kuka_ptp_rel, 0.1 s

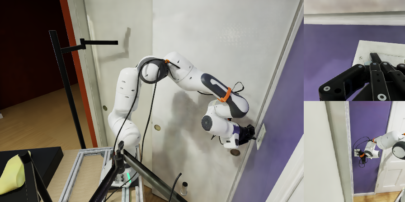R joints 24 12 -30 -122 142 158 -51, 693 -71 203, 90 9 -43, 43 2 90, 0. Camera 60 -637 747, 12 89 -44, 99 -13 0

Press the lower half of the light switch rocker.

PTP_REL {A1 -0.15, A2 0.24, A3 0.06, A4 0.32, A5 -0.55, A6 0.03, A7 0.57}
GRIP(0.0)
